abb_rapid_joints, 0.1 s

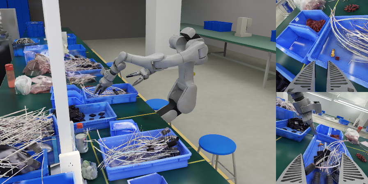R joints -155 7 5 -166 -21 -24 16, 359 -271 172, 92 -4 -39, 9 -95 30, 118. L joints 8 4 81 -68 -52 56 -7, 658 -204 119, 45 -43 -78, -88 -39 -29, 38. Camera 1009 1682 821, -33 -88 -34, -94 35 0
T_ROB_R: MoveAbsJ [-155.2,6.6,5.3,-166.3,-20.8,-24.2,15.8], vmax, fine, tool0;
T_ROB_R: g_MoveTo 118.4;
T_ROB_L: MoveAbsJ [8.3,3.7,80.8,-67.7,-51.7,55.7,-6.9], vmax, fine, tool0;
T_ROB_L: g_MoveTo 38.2;

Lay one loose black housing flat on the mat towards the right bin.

T_ROB_L: MoveAbsJ [11.9,12.9,73.9,-70.8,-52.0,56.2,-10.2], vmax, fine, tool0;
T_ROB_L: g_MoveTo 43.9;
